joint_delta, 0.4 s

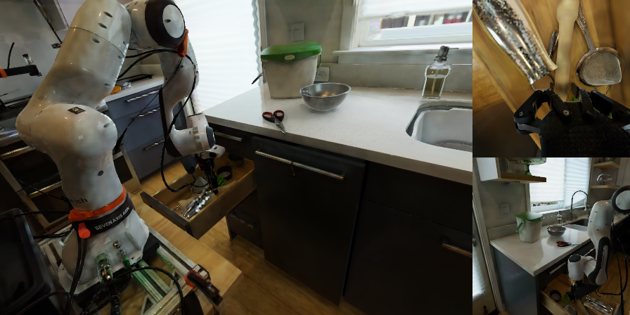R joints 11 44 2 -131 -40 168 76, 417 117 -270, -6 -13 -99, 42 90 -14, 50. Camera -81 -571 368, 60 62 -50, 66 -74 -13

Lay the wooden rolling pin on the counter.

R510524488513496515507499
